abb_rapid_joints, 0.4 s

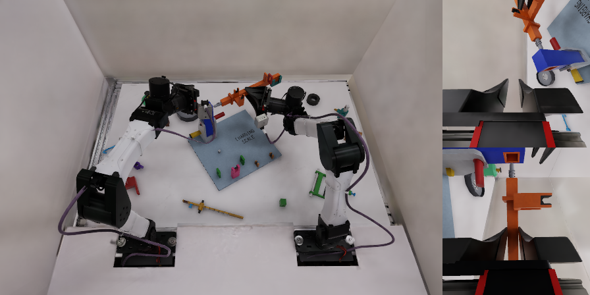R joints 12 121 72 47 -62 -91, 506 -55 195, 26 97 0, 1 0 100, 24. L joints -15 87 72 -10 26 84, 449 142 272, 68 -63 -38, -47 2 -88, 27. Camera -169 41 950, 50 1 -87, -1 -100 -1
T_ROB_R: MoveAbsJ [12.4,120.9,72.4,47.4,-62.3,-91.0], vmax, fine, tool0;
T_ROB_R: g_MoveTo 24.0;
T_ROB_L: MoveAbsJ [-15.0,86.6,72.1,-10.4,25.9,83.8], vmax, fine, tool0;
T_ROB_L: g_MoveTo 27.1;

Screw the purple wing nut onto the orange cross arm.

T_ROB_R: MoveAbsJ [14.3,119.8,70.7,48.6,-60.8,-90.9], vmax, fine, tool0;
T_ROB_R: g_MoveTo 0.0;
T_ROB_L: g_MoveTo 27.5;
